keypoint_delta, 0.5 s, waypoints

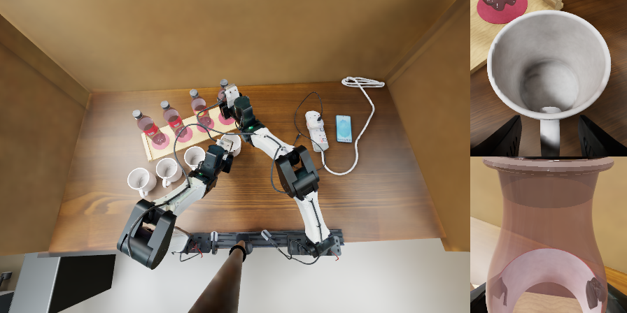R -70 719 540, -49 23 84, 87 0 50, 59. L -67 804 306, 26 69 67, 93 0 -36, 43. Camera 879, -3 94 34, 100 4 0

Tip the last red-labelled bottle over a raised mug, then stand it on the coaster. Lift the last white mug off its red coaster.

R501505499470499482530499518 L498509497502506492493506495
